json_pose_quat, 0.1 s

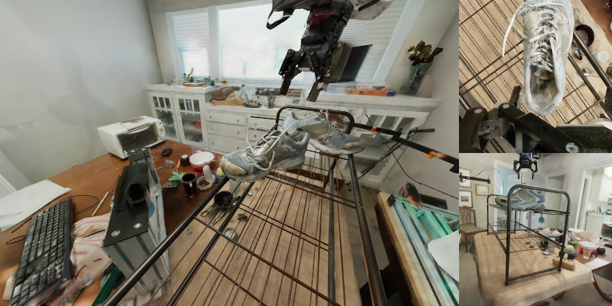R 490 56 499, 15 21 -97, 81 -59 0, 89. Camera 431 458 567, 45 -73 -51, -85 -52 0
{"arm": {"position": [0.490, 0.056, 0.499], "rotation": [0.061, -0.883, -0.451, -0.116], "gripper": 0.089}}

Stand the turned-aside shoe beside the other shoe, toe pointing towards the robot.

{"arm": {"position": [0.489, 0.059, 0.479], "rotation": [0.060, -0.884, -0.448, -0.116]}}
